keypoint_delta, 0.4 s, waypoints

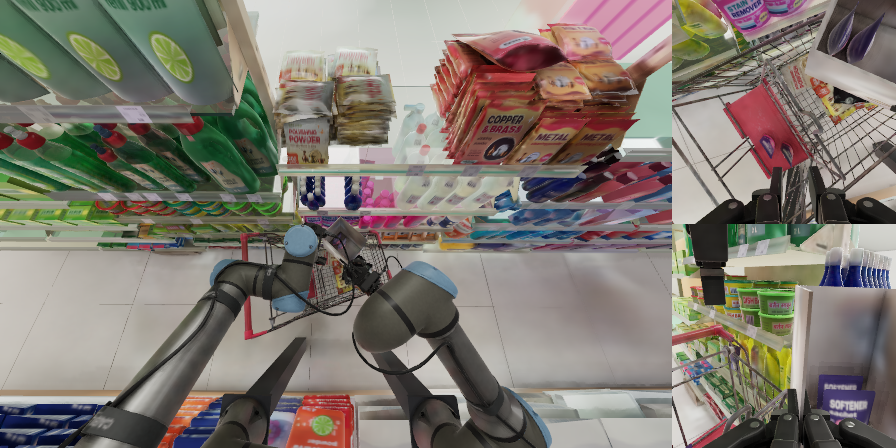R 25 806 127, -72 16 68, 68 -4 73, 3. L -105 728 121, -5 100 4, 95 6 -32, 24. Camera 1011, 0 94 34, 100 0 0

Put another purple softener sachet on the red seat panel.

R500500500503500503497500496 L629406566483500495502496526
